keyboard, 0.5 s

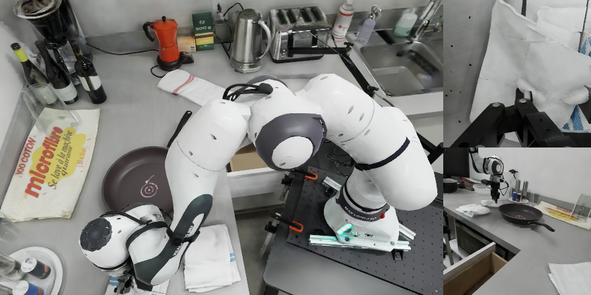R -257 940 218, 0 100 0, -19 0 -98, 48. Camera 976, 0 81 59, 100 0 0

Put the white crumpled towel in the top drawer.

> r89 w3 e7 x45
